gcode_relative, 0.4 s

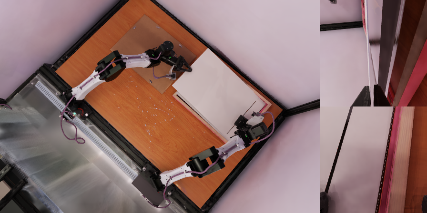R 562 -469 29, 63 2 -77, 14 -99 8, 85. L 555 -41 68, 30 -93 -22, -1 23 -97, 2. Camera 110 -227 1357, 14 13 -98, 67 -74 0

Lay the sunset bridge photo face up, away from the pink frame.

T1 G91 G1 X-0.4 Y0.4 Z-0.1 A0.0 B0.0 C0.0 S86.3
T2 G91 G1 X4.8 Y18.9 Z62.5 A-3.9 B1.1 C0.1 S0.0
